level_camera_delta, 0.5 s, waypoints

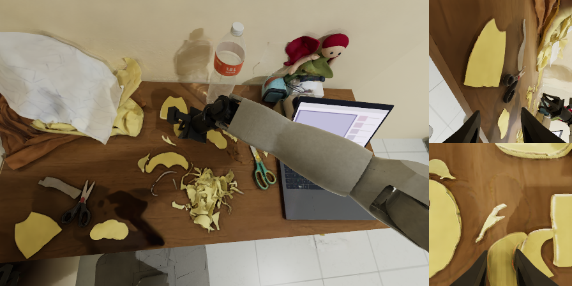R -12 640 277, -57 82 2, 2 -1 100, 27. L -389 626 -112, 18 50 85, 11 -86 49, 39. Camera 693, 14 92 36, 99 -15 0

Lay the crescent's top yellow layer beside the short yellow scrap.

R468485311500516501495 L500500500500500500502
